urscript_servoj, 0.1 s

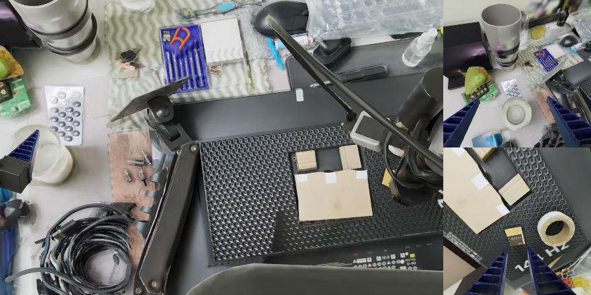R joints -66 -68 77 -112 -72 72 -89, 310 -246 88, 1 0 -100, 89 -45 1, 32. L joints 25 37 26 -141 57 60 95, 334 318 223, 76 -23 -61, -26 -96 3, 103. Camera 144 25 896, 24 1 -97, 3 -100 0
servoj([-1.1444, -1.1841, 1.3499, -1.9616, -1.2540, 1.2492, -1.5481]) # right
rq_move(176) # right
servoj([0.4437, 0.6479, 0.4512, -2.4696, 0.9944, 1.0386, 1.6643]) # left
rq_move(0) # left

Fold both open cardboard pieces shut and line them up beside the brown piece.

servoj([-1.1390, -1.2026, 1.3628, -1.9784, -1.2406, 1.2321, -1.6444]) # right
rq_move(182) # right
